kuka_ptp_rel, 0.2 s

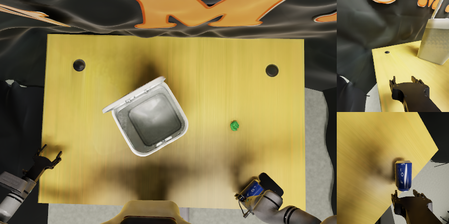R joints -144 -36 -3 -125 -107 -41 -84, 25 -383 72, -30 -5 -95, -67 -70 25, 64. L joints 15 -112 24 80 106 100 -92, 232 424 112, 75 -31 -59, -39 -92 -1, 64. Camera 351 -59 1134, 5 0 -100, 2 -100 0

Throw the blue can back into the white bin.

R: PTP_REL {A1 -1.26, A2 -1.81, A3 -0.31, A4 1.49, A5 -1.88, A6 0.63, A7 0.81}
R: GRIP(64.2)
